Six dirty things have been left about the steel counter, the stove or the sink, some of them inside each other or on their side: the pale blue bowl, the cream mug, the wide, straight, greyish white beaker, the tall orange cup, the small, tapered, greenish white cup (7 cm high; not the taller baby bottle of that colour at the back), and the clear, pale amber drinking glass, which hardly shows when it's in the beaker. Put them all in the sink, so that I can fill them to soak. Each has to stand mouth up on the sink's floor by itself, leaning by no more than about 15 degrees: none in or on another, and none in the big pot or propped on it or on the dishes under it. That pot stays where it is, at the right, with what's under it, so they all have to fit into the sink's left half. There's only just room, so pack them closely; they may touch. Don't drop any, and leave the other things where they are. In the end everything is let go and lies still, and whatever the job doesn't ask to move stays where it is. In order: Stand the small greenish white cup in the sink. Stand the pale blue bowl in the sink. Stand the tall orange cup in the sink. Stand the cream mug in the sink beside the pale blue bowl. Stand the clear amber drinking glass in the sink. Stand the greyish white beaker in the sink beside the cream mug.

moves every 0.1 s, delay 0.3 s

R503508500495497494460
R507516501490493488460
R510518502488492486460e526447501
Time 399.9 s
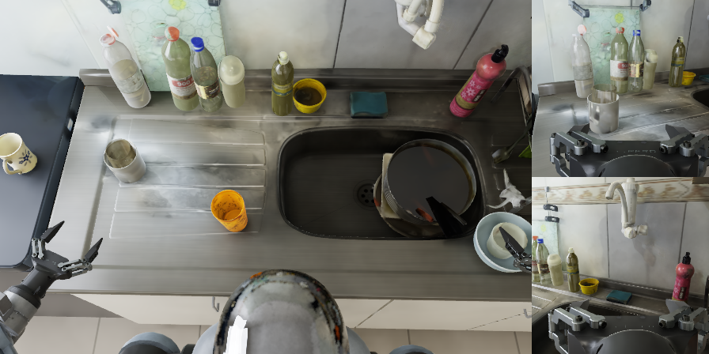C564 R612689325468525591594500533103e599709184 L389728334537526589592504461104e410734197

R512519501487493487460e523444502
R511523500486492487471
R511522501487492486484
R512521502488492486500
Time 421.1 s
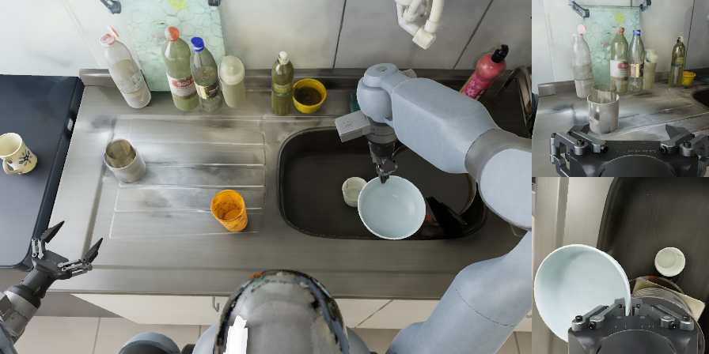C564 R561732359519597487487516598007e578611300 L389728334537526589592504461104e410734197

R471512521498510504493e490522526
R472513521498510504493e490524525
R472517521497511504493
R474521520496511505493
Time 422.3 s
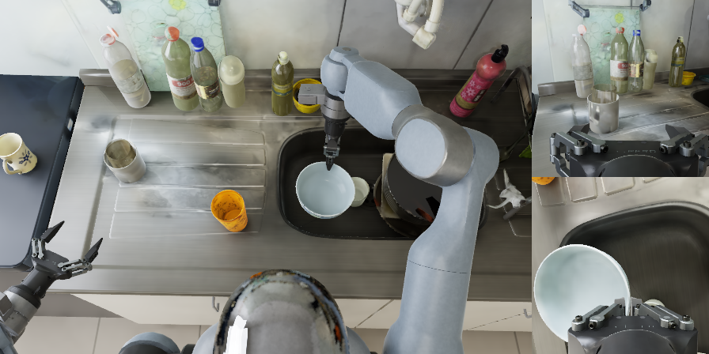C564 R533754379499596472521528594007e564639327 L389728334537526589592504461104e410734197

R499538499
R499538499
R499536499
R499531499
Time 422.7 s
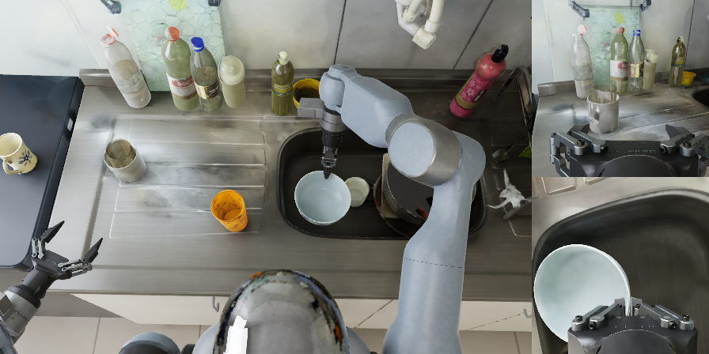C564 R534769379498596471522528593007e564648331 L389728334537526589592504461104e410734197

R499526499
R499521500
R499517500
R500512500e506513502
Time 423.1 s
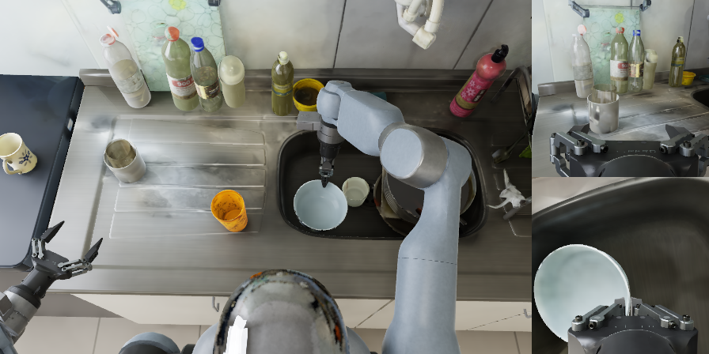C564 R533783379498596471521528593007e564657334 L389728334537526589592504461104e410734197

R500510500e507512501
R499509499
R500509498
R501508499
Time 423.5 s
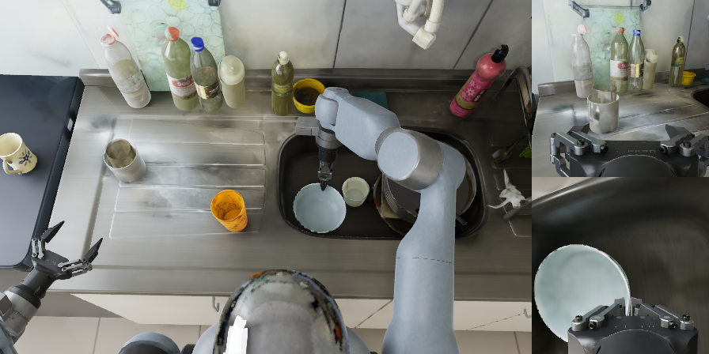C564 R533788379498596472521528594007e564662335 L389728334537526589592504461104e410734197

R501507500
R501507500
R500507500
R500506499
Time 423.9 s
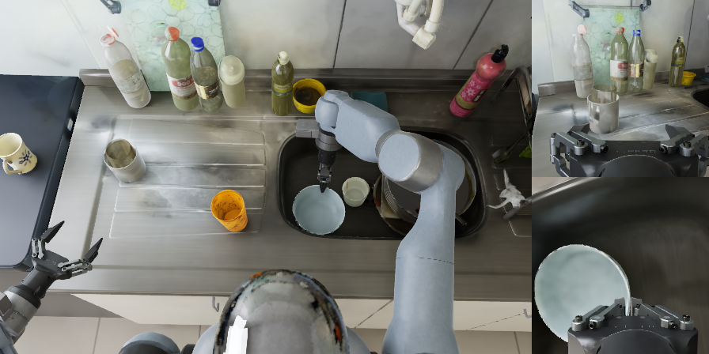C564 R533790379498596471522529593007e564664335 L389728334537526589592504461104e410734197

R500504500
R500502500
hold
R500502499e505504500
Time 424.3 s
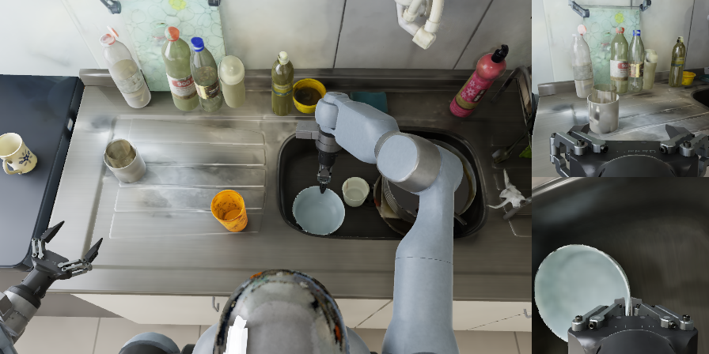C564 R533792379498596471522529593007e564665335 L389728334537526589592504461104e410734197

R500502499e505504500
R500501498
hold
hold
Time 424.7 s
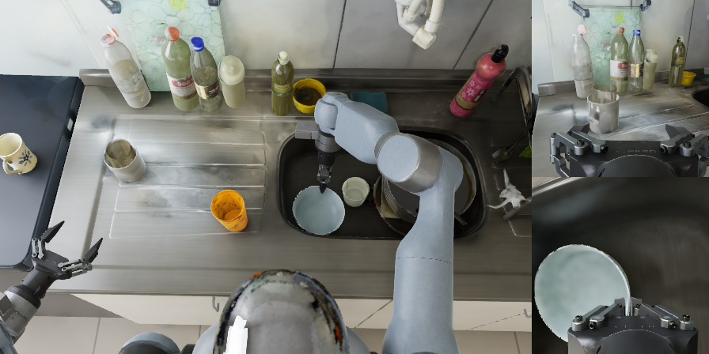C564 R533792379498596471521528594007e565666335 L389728334537526589592504461104e410734197

hold
hold
hold
hold
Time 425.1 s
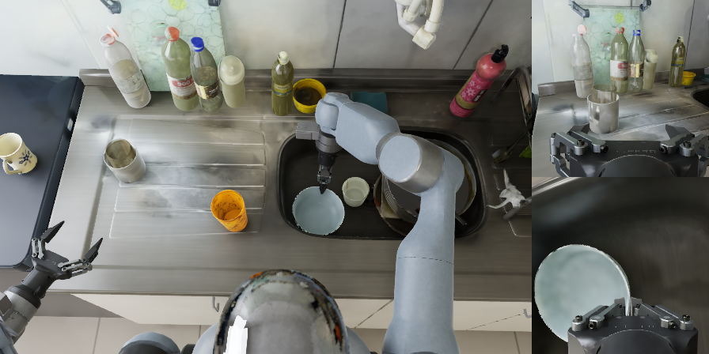C564 R533792379498596471522529593007e565666335 L389728334537526589592504461104e410734197

hold
R500501499500500500515
R500500500500500500515
R500500500500500500513
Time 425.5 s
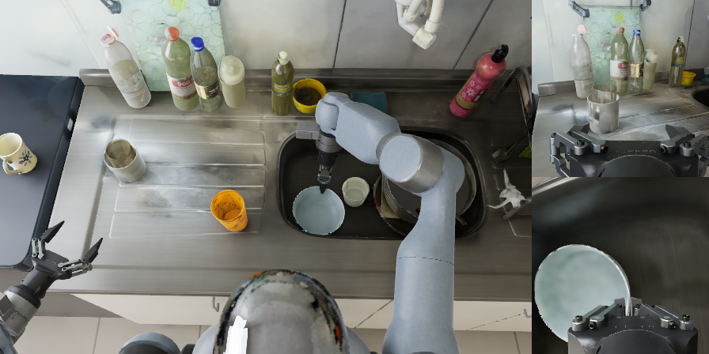C564 R533792379498596471522529593007e565666335 L389728334537526589592504461104e410734197

hold
hold
hold
hold
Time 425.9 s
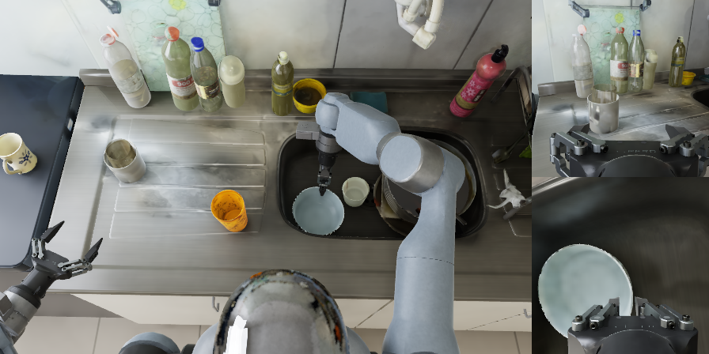C564 R533792379497596471522529593021e566666335 L389728334537526589592504461104e410734197

R500490501
R500480501
R501459501
R500445500
R499437501
R499438500
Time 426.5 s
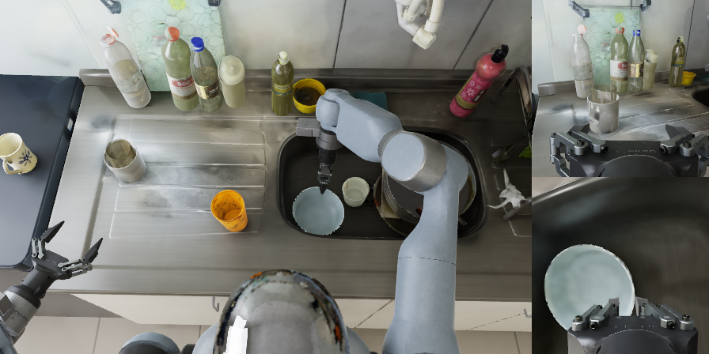C564 R533787379498596471522529593022e566662334 L389728334537526589592504461104e410734197

R501449500500499500540
R501458501500499500540
R501464500500500500540
R501463500501500499540
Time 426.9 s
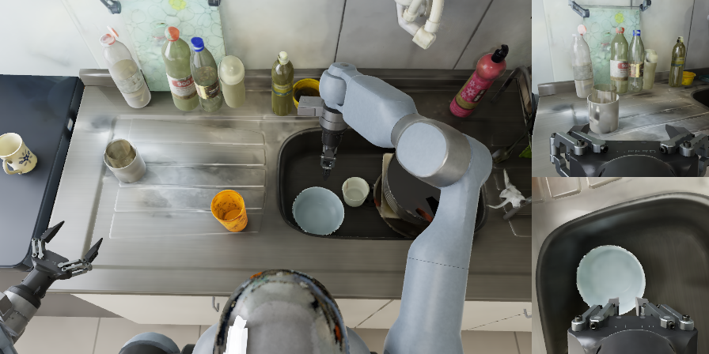C564 R533763379497596471522529593027e568647330 L389728334537526589592504461104e410734197

R502477500501500499540e494483493
R501493500500500500527e494492497
R502502499499500499512
hold
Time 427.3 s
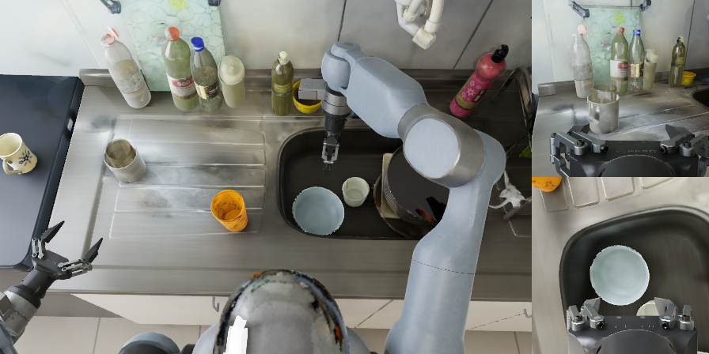C564 R533748379497596471521529593083e567639326 L389728334537526589592504461104e410734197

hold
hold
hold
hold
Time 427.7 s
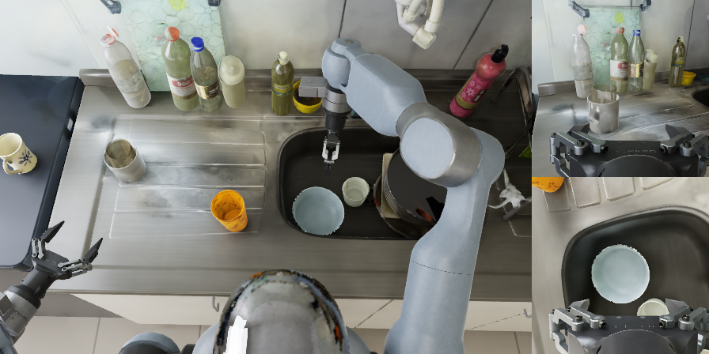C564 R533747379498596471522529593102e566636325 L389728334537526589592504461104e410734197

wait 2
R487497497502496503500e501495497
R453487488506485510500e500485491
R410472472510472518500e499472484
R381458451512465523500e496465478
R378453432512463524500e496464475
R399457426510468521500e497469476
R438472443506479513500e499480483
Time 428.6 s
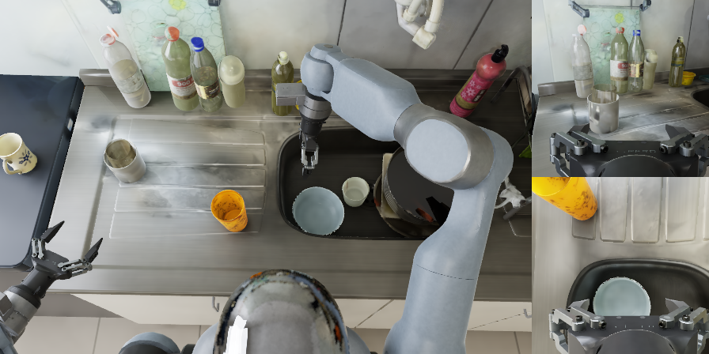C564 R509740373487597480492519598102e566630321 L389728334537526589592504461104e410734197

R477489472503491505500e500491492
R496498492
hold
hold
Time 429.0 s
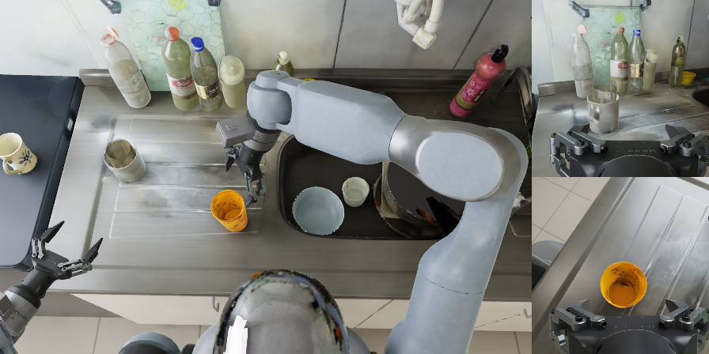C564 R474726351470594484455500589102e564620314 L389728334537526589592504461104e410734197

hold
R496513498
R492528495
R492538491e499525520
R492538491e502530522
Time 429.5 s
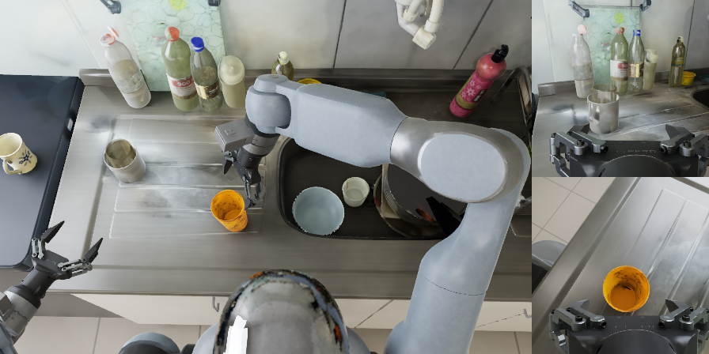C564 R473726350469594485454499589102e564620314 L389728334537526589592504461104e410734197

R490532492
R493523493
R495518495
R498510498499500499460e504515509
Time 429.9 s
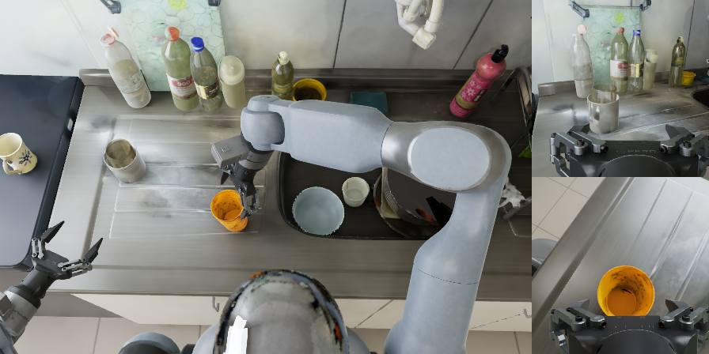C564 R470740348469594485454499589102e564628320 L389728334537526589592504461104e410734197

R500505498499500499460e506513507
R498499500500500501464
R500500501500500500482
R500500500500500500484
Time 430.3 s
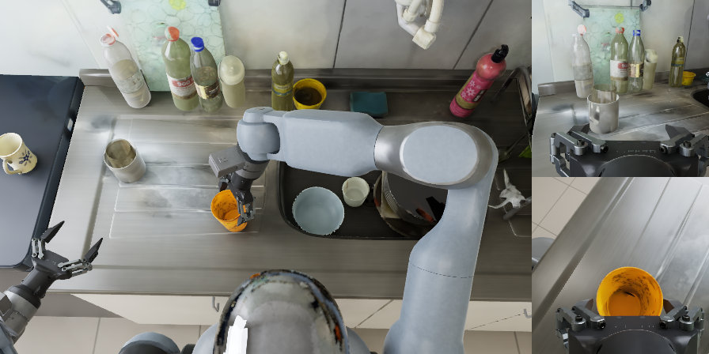C564 R469746347470594484454500589084e564632323 L389728334537526589592504461104e410734197

R500500500500500500485
R500500500500500500484
R500492500
R500484500
R499469501
R499459502e510490492
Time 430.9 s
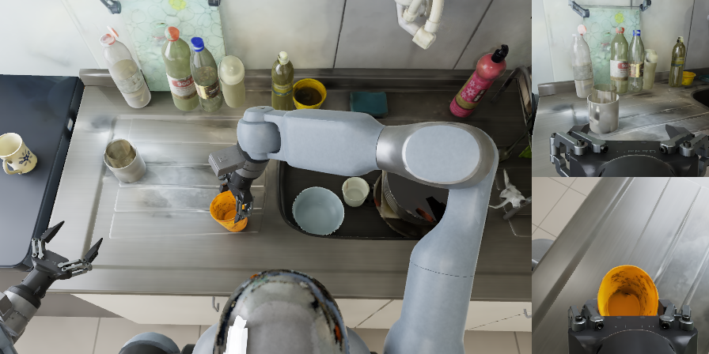C564 R469745347470594484454500589073e565633324 L389728334537526589592504461104e410734197

R499472503e509496496
R498490503
hold
hold
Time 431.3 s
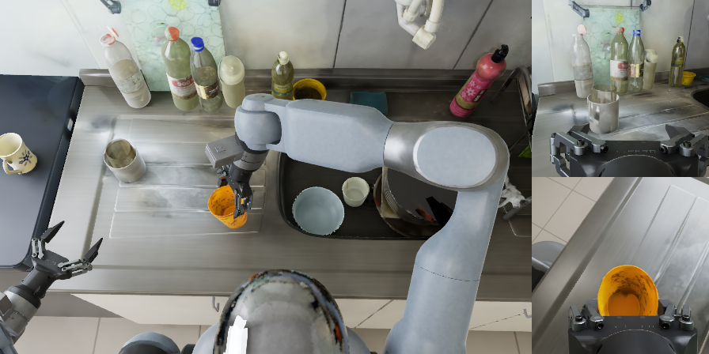C564 R468733347469594484454500589073e567630321 L389728334537526589592504461104e410734197

R513493502504501501490
R526486504507502503490
R534483504507503503490
R535487501507503503490
R534488501507502503490
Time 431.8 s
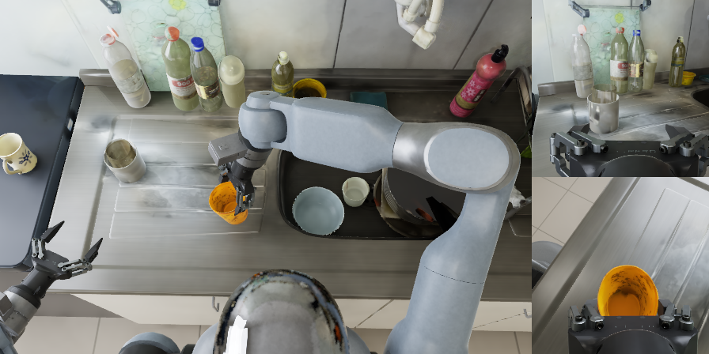C564 R471731348468594488455496589073e571629319 L389728334537526589592504461104e410734197

R535489501506502503490
R534491502505502503490
R535492502505502503490
R535493502504502502490
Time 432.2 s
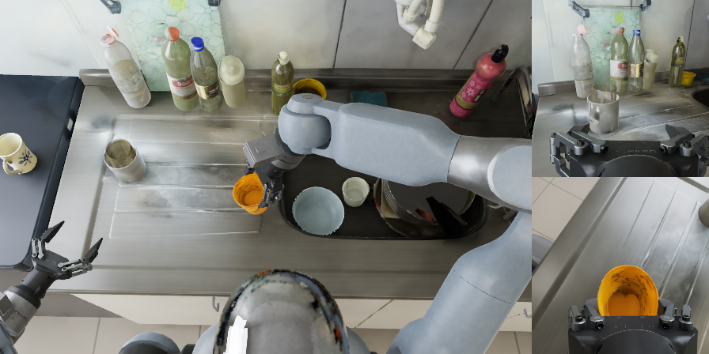C564 R487725350463593500460484590073e590626308 L389728334537526589592504461104e410734197

R535494502503503502490e529501473
R535495503503502502490
R536496503503502502490
R536497502502502502490
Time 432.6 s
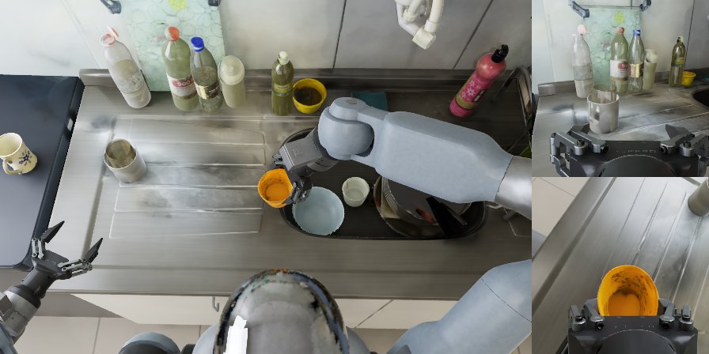C564 R500723351460592506463478590073e602627299 L389728334537526589592504461104e410734197

R535498502501502502490
R535500503500502501490
R536501504500503501490
R536501505500503501490
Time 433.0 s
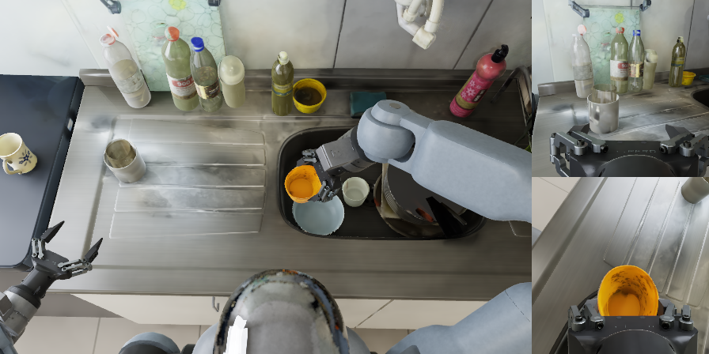C564 R514721353458590511466474590073e613630289 L389728334537526589592504461104e410734197

R536502505498503501490
R536504505497503501490
R536505507497503500490
R535508506496503500490
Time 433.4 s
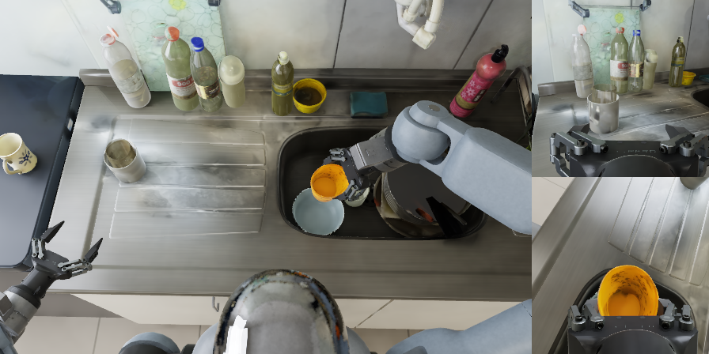C564 R530722354457590511470475592073e621636280 L389728334537526589592504461104e410734197

R534511506495503499490
R535514506494503499490
R531519505491503498490
R529524505489504497490
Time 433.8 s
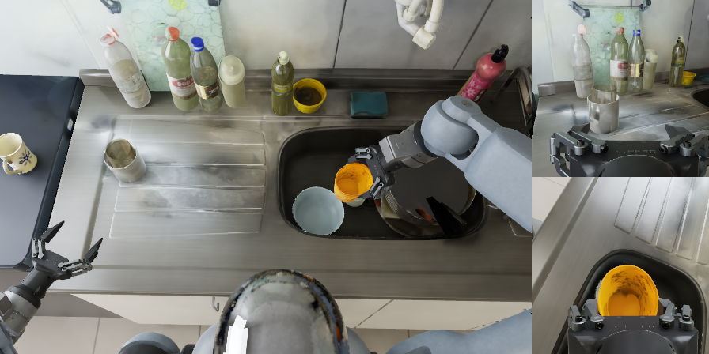C564 R543725355458590508472479594073e624639278 L389728334537526589592504461104e410734197

R526527504489503497490
R518531503491503498490
R510535502492502498490
R505536501492501497490e485500526
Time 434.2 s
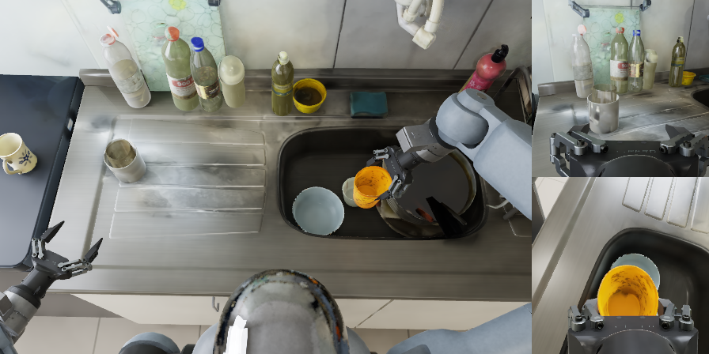C564 R555733356461592497475493597073e623641282 L389728334537526589592504461104e410734197

R504536502496501498490e489502521
R502537501
R502538498
R500537498
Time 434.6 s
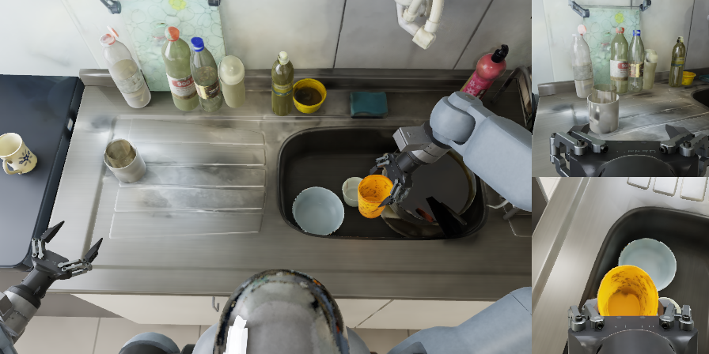C564 R558749357464592488478504597073e619643291 L389728334537526589592504461104e410734197

R500537500
R501536500
R501522499
R501518499
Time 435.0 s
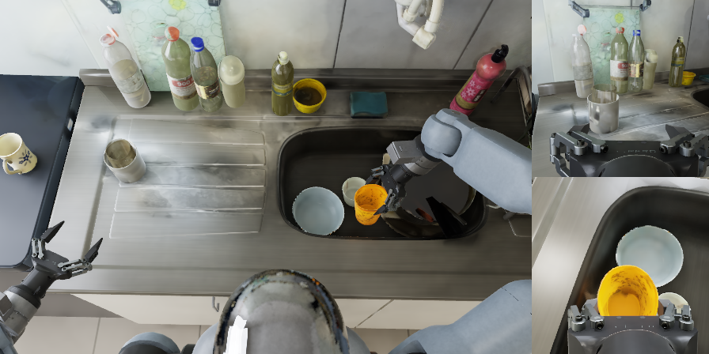C564 R559762357464592488478504597073e618646295 L389728334537526589592504461104e410734197

R500519502
R500522500
R500513501
R501510501
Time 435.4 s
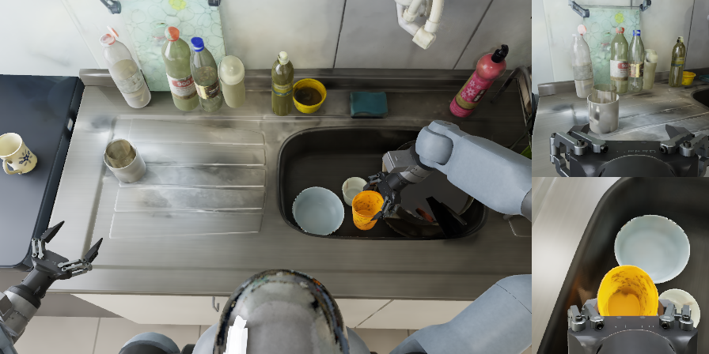C564 R559772357464592488478504597073e617650299 L389728334537526589592504461104e410734197

R500510501
R500511500
R500508500
R501507501
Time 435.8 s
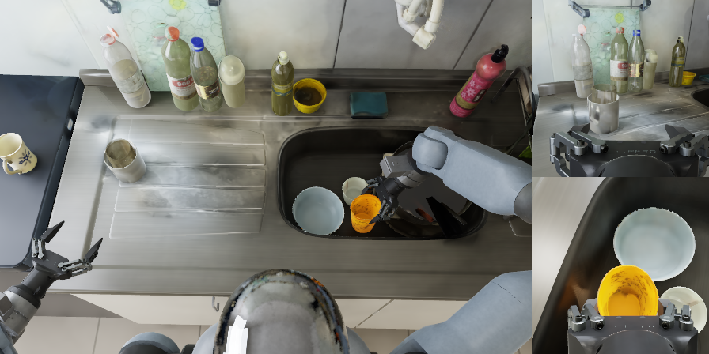C564 R559778357464592488478504597073e617653302 L389728334537526589592504461104e410734197

R501506501
R501506501
R500506501
R500506501
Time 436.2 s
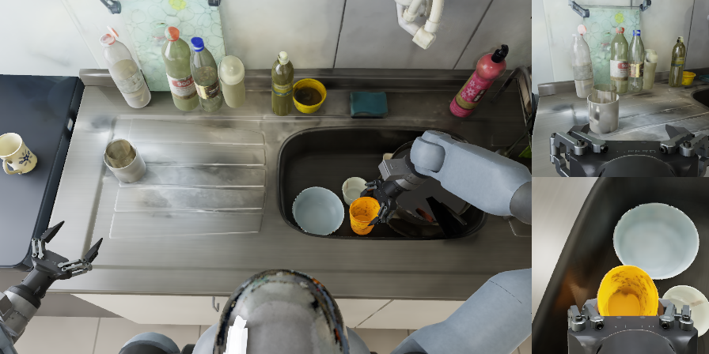C564 R559781357464592488478504597073e616655303 L389728334537526589592504461104e410734197

R500503500
hold
hold
hold
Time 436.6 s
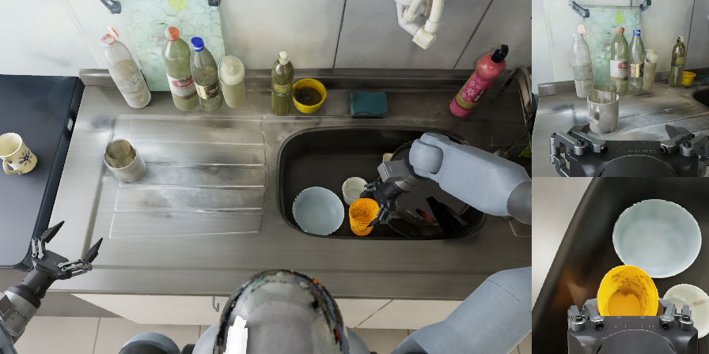C564 R559783357464592488478504597073e616655304 L389728334537526589592504461104e410734197

hold
R500501501500500500523
R500501500500500500523
R500500500500500500516
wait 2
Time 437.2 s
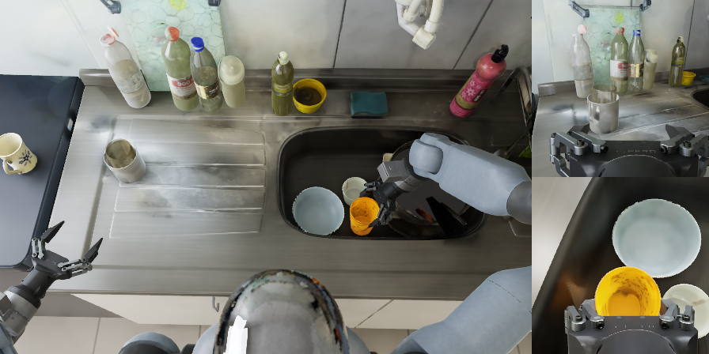C564 R559783357464592488478504597085e616655304 L389728334537526589592504461104e410734197

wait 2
R500490500
R500480500
R500459501
R499445500
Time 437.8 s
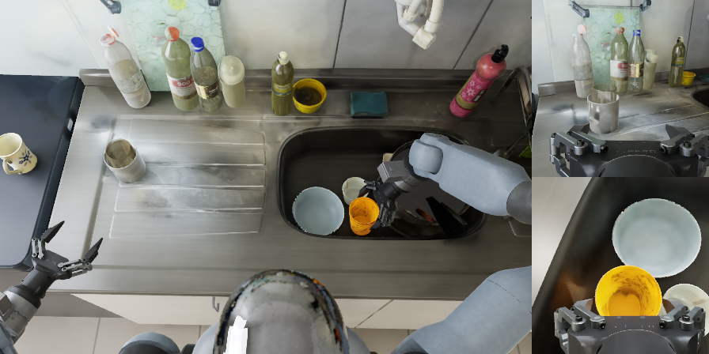C564 R559783357464592488478504597095e616655303 L389728334537526589592504461104e410734197

R498437503501500501508
R497437502501500501508
R498449502501500500506
R498461501
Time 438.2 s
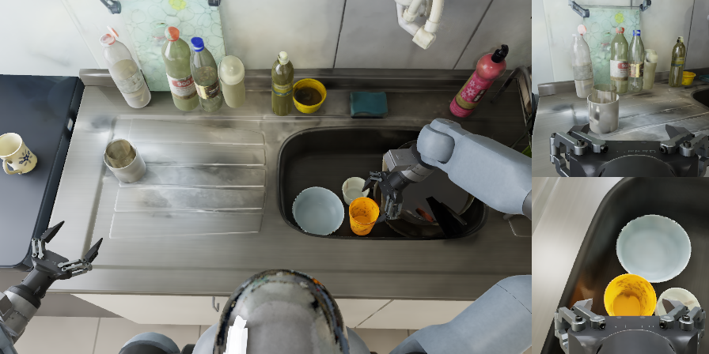C564 R559763356464592487478505597097e618647297 L389728334537526589592504461104e410734197

R499481499
R499493500
hold
hold
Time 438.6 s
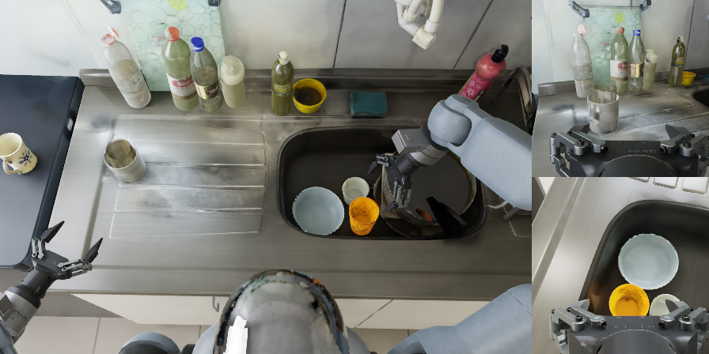C564 R559748357464593488478504597102e619642291 L389728334537526589592504461104e410734197

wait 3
R522486505500505499500e505498489
R567457508499517499500e517495463
R598435507500526501500e525497443
R582444502501522503500e521501451
R537473501501510502500e509502478
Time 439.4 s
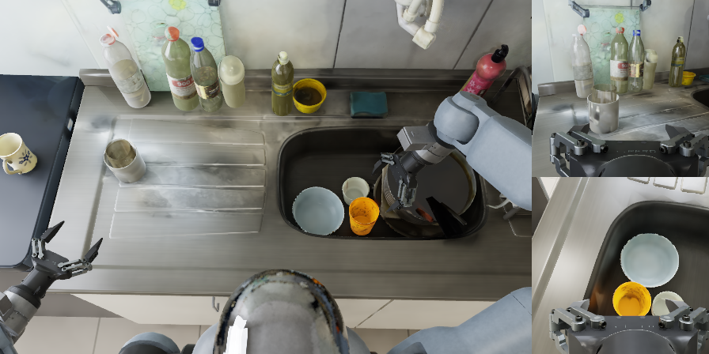C564 R570740356464593488487507599102e621641285 L389728334537526589592504461104e410734197

R509494502
hold
hold
hold
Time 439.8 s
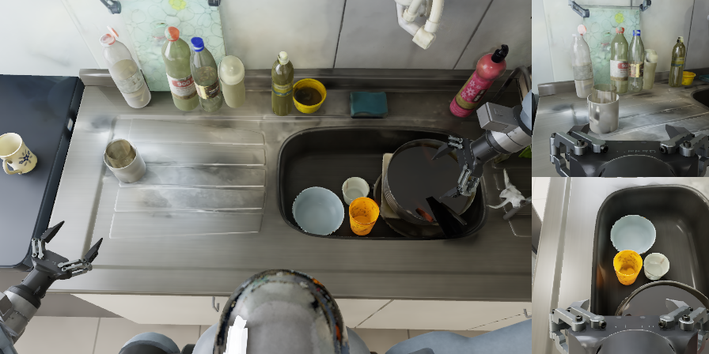C564 R590726357460592496506506600102e627641272 L389728334537526589592504461104e410734198

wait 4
L488499509501499504500
L475499517502498509500
L469498521502498510500
L469498521502497508500
L469498521502497508500
L469499521501497507500
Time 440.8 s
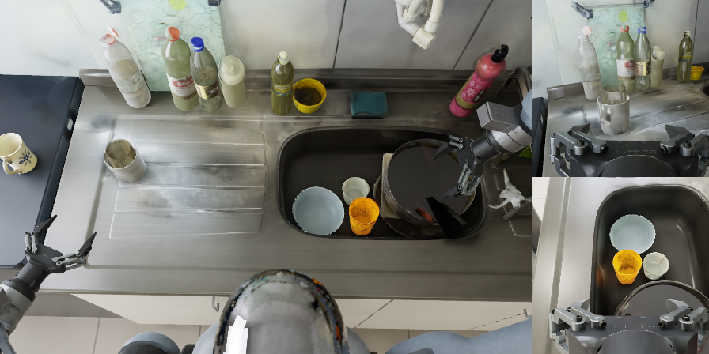C564 R590726357460592496506506600102e627641272 L383727339533528590592512463104e405734201

L469499521500497506500
L469499521499497506500
L469499521498497505500
L469498521497497503500
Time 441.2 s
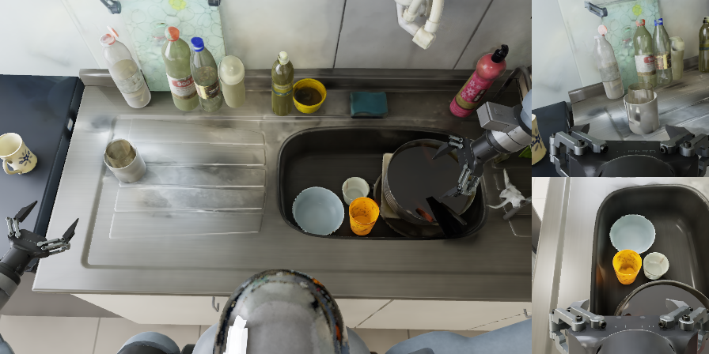C564 R590726357460592496506506600102e627641272 L371726347526529592592523467104e397733207

L469499520497497502500
L468500520496497501500
L467501520494497500500
L467500521494496500500
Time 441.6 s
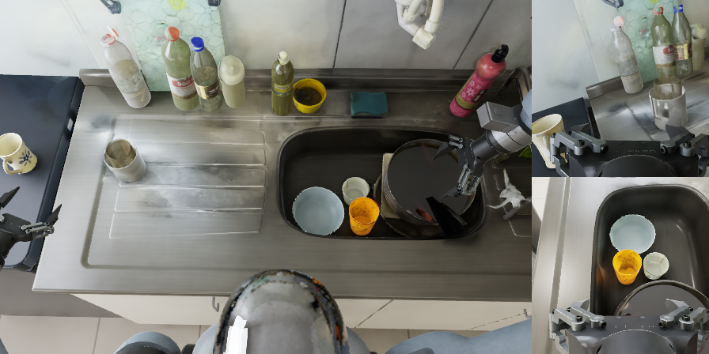C564 R590726357460592496506506600102e627641272 L359725356521533592591528469104e387729215

L468500520492496498500
L468501520491497497500e472468524
L468498521491498497500e472464526
L466503519489497496500
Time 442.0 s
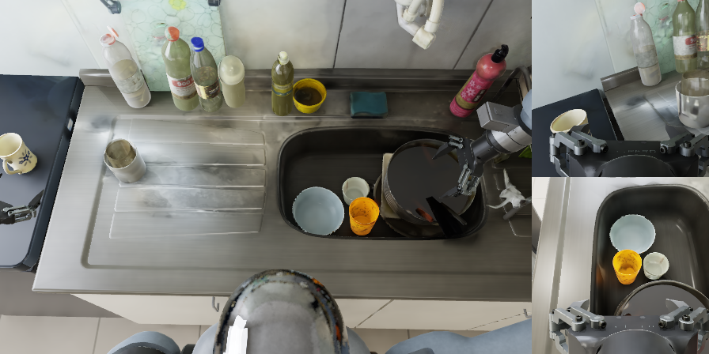C564 R590726357460592496506506600102e627641272 L347725365517541590592526471104e377721224

L468503517489497495500
L472501515491497495500
L477502510493498496500
L481502508494498496500
